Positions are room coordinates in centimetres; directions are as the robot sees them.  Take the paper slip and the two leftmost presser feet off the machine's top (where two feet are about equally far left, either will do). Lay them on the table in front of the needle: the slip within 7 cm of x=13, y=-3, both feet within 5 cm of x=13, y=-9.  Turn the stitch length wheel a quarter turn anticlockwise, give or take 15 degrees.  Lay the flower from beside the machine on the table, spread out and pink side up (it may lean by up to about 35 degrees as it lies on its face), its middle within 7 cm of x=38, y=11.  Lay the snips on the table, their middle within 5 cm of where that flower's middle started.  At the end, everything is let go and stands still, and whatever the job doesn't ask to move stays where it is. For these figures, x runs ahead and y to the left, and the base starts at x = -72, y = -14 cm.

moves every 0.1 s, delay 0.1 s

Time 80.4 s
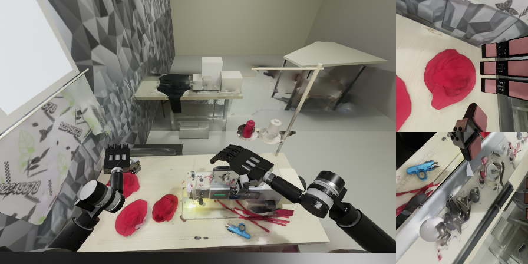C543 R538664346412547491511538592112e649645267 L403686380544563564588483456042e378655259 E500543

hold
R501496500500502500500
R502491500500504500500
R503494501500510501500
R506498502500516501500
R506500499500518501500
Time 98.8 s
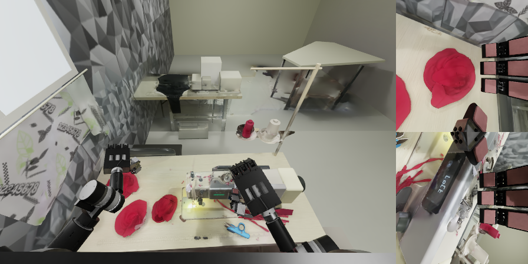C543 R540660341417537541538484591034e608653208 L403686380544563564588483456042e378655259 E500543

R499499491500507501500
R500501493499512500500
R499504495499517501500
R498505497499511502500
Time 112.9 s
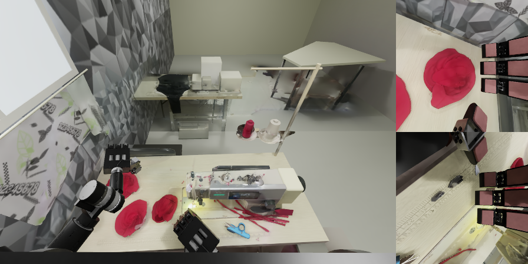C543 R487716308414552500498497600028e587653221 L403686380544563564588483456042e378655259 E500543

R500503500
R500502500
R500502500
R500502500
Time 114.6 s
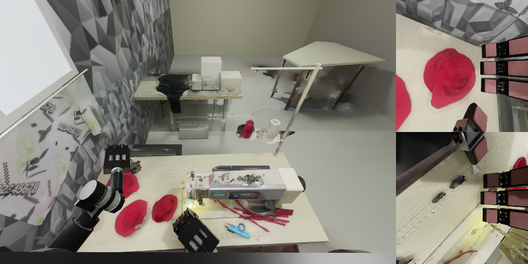C543 R487717309414551500498497600042e588653222 L403686380544563564588483456042e378655259 E500543

R509470495499501501500
R517473493498503503500
R532478489496507506509
R544482485494509508509
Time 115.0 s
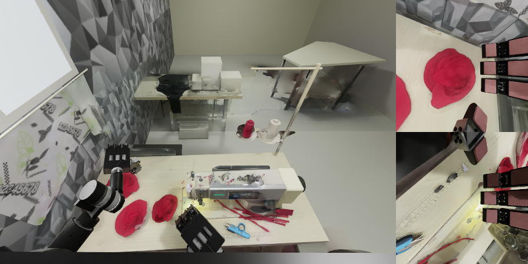C543 R492705306412548502502500600045e595653212 L403686380544563564588483456042e378655259 E500543

R548484484493510508508
R548484485493510508505
R548484485493510509507
R548484485493510509506
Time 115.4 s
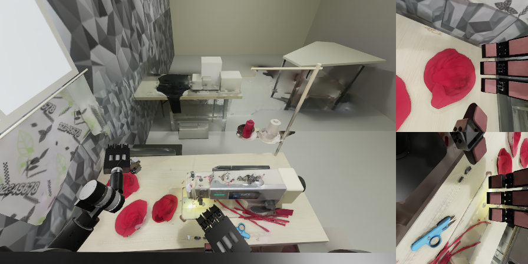C543 R512697300408537511516512598058e605648195 L403686380544563564588483456042e378655259 E500543

R548484485493510508507
R548484485494510508506
R547485486494510508507
R545486487493510508505
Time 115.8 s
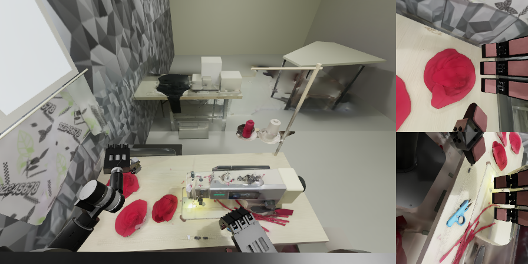C543 R532689294406525522528524593070e612639180 L403686380544563564588483456042e378655259 E500543

R542488489493510510508
R540490491494509511507
R537491494495509512508
R535493495496510514506e500484486
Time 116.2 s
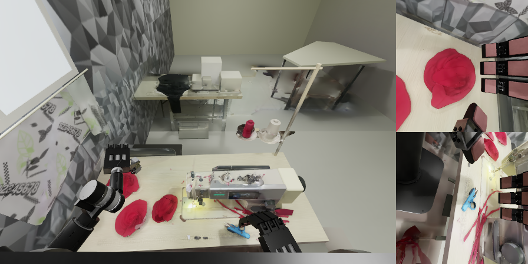C543 R550684290407512534536538585083e617630170 L403686380544563564588483456042e378655259 E500543

R534495496496510514508e498486488
R533496498496510514506
R532495499496509514509
R531496498496509514507
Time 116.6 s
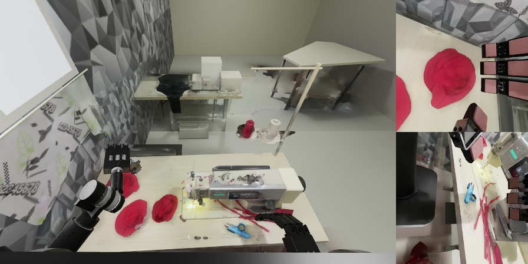C543 R564681289412494547538552577095e617624165 L403686380544563564588483456042e378655259 E500543

R531496498496510514509
R531496499496510514506
R526501505497507513500
R521506510498504512500
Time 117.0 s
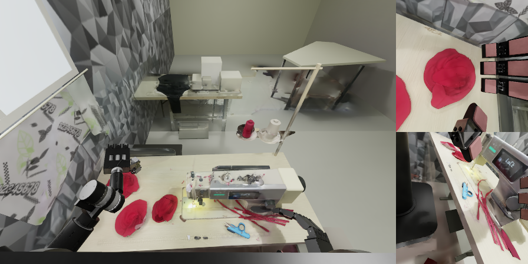C543 R577679289423479560535564568106e619621164 L403686380544563564588483456042e378655259 E500543

R517509516499502511500
R514513519500500510500
R507508512500500505500
R502502504
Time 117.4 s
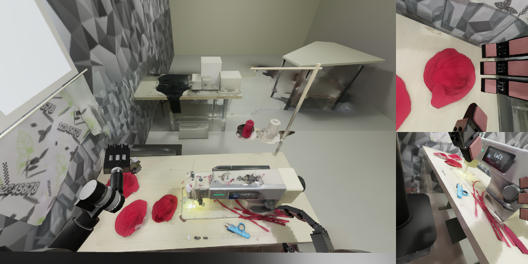C543 R584683295428468562526570567106e623627168 L403686380544563564588483456042e378655259 E500543

hold
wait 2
R498501505
R497503511
R496504513
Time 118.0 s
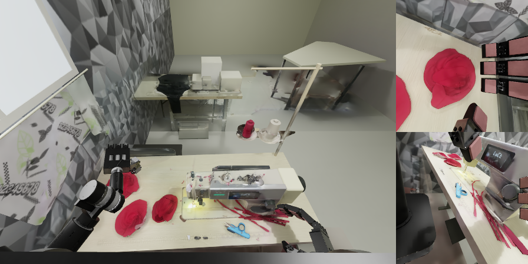C543 R584684297429468562526570566106e623628170 L403686380544563564588483456042e378655259 E500543

R496503513
R494505508
R492507504
R492507502
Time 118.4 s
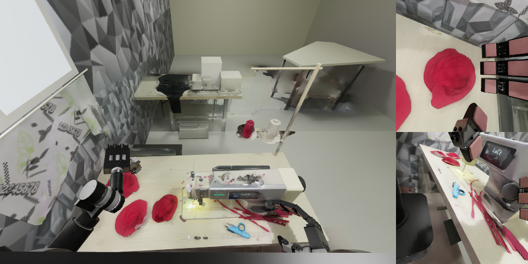C543 R582686301429468562526570566106e621632173 L404686380544563564588483456042e378655259 E500543

R491507501
R491508500
R491508500
R493507500500499492500
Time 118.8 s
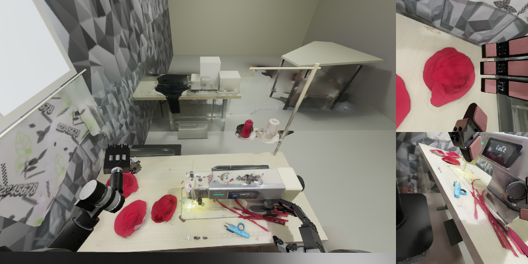C543 R578689302429467562526570567106e618633174 L403686380544563564588483456042e378655259 E500543

R496506500500499485500
R497505499500500484500
R497505499500500483500
R498505500500500483500
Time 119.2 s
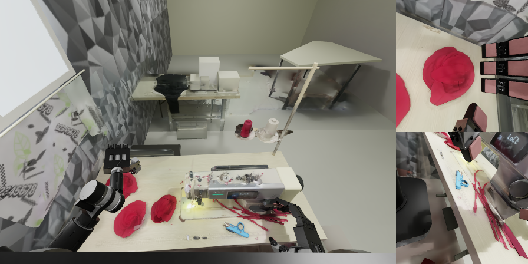C543 R577692302423484562541562567106e614633174 L403686380544563564588483456042e378655259 E500543

R498505500500500483500
R498505500500500483500
R498506500500500484500
R499506500500500484500
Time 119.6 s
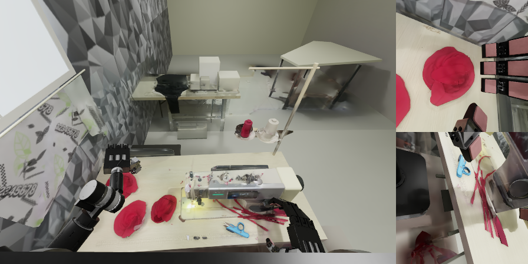C543 R577694302421505562556549567106e607631173 L403686380544563564588483456042e378655259 E500543

R499506500500500483500
R500505500500500483500e479495499
R500505500499500483500
R501506499499500483500
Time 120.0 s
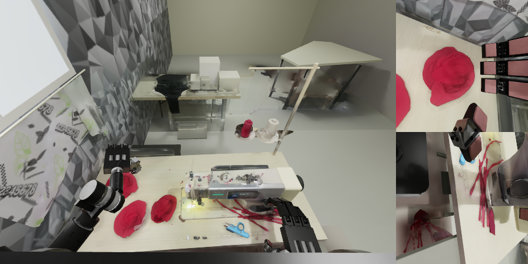C543 R577696302426526562567532567106e600630173 L403686380544563564588483456042e378655259 E500543

R501506499500500483500
R501506500500500483500
R501505500500500484500
R501505500500500484500
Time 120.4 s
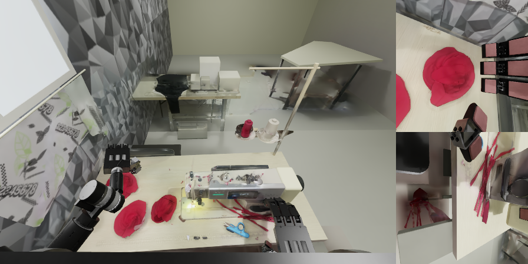C543 R578698302435545562573513567106e593629173 L403686380544563564588483456042e378655259 E500543

R502506500500500483500
R502505500500500483500
R502505500499500483500
R503505500499500483500
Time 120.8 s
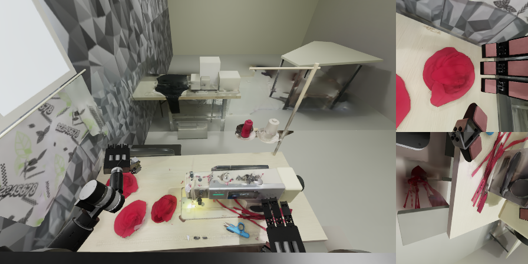C543 R579700302450560562574493567106e587628175 L403686380544563564588483456042e378655259 E500543

R504505500500500484500
R504505499500500484500
R504504499500500483500
R498499500499501491500e501502501
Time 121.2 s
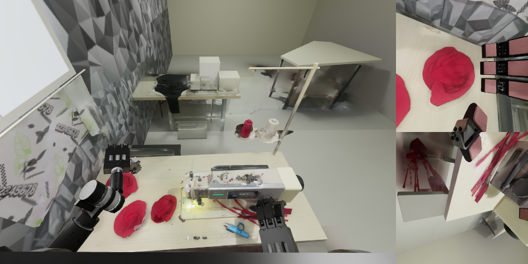C543 R581701302468571562569473567106e582628177 L403686380544563564588483456042e378655259 E500543

R492494500e504500497
R489492500
R490491500
R491491497
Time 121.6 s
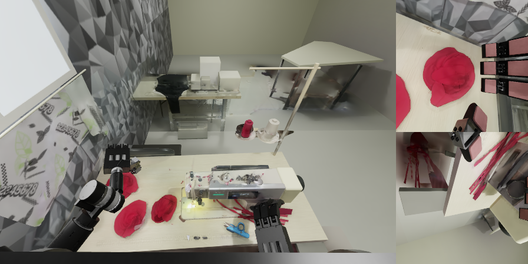C543 R578699302471573562569471566106e582628177 L403686380544563564588483456042e378655259 E500543

R491492493
R494495494e506498494
R497498496e510502496
R498500496
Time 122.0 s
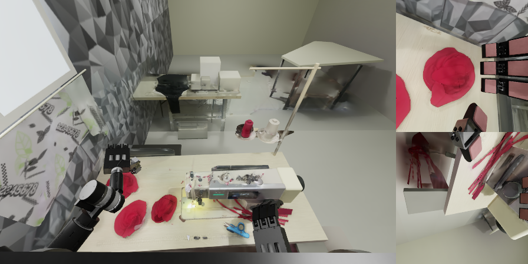C543 R576696300472574562569471566106e581626175 L403686380544563564588483456042e378655259 E500543

R499499497
R499499497
R499499497
R499500498e507502498
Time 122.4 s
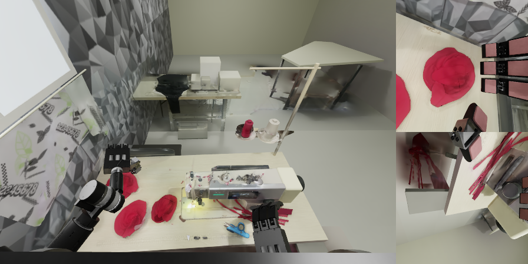C543 R575696298471574561569471567106e583625174 L403686380544563564588483456042e378655259 E500543

R499500498e508503498
R498499498
R499499498
R499499498
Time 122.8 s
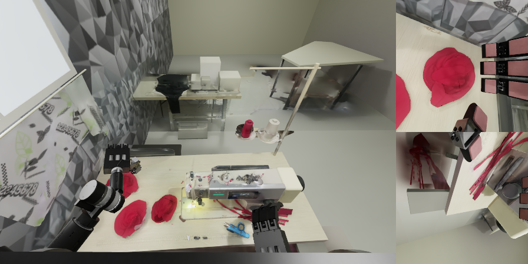C543 R575696297471574561569471567106e584626173 L403686380544563564588483456042e378655259 E500543

R499500498
R499500498
R499499498e507502498
R499499498e508502498
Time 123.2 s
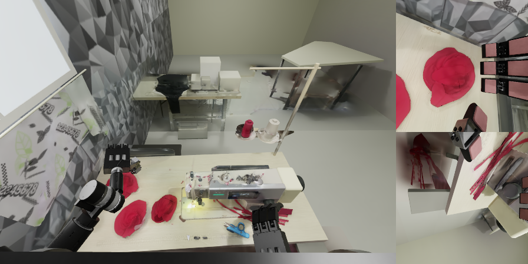C543 R575695296472574562569471566106e584625173 L403686380544563564588483456042e378655259 E500543

R499500498
hold
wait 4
L511497483494505498509
L523494467488510497509
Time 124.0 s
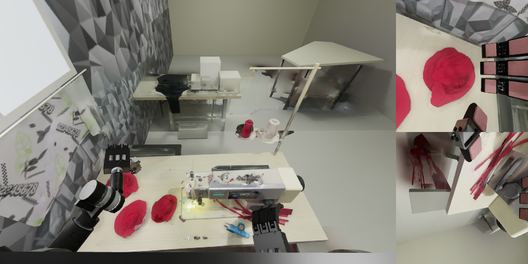C543 R574695296471573562569471566106e586626172 L405686379545564562587482455045e378655258 E500543

L526493463487512495511
L526493464487512495508
L525493464487512495511
L525493464487512495508e472490518
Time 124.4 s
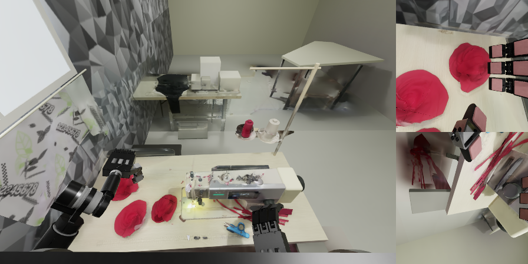C543 R574695296471573561569471566106e586626172 L416683363558572538577467445063e371654257 E500543

L525493464487512496511e471487525
L524492465488513497508
L525492465487512496511
L525492464487512495508e488487525
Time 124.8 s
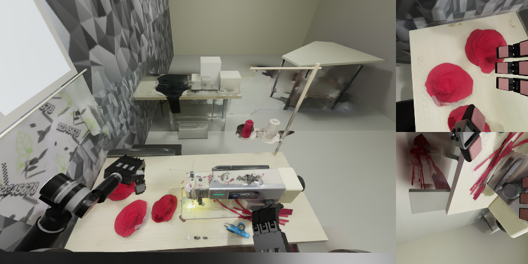C543 R574695296471573561569471567106e586626172 L427681346567573511563450441080e363650264 E500543

L526492464487512495511e485485529
L523493466487513497509
L525494466487513496512
L525495466487512496508e498489523
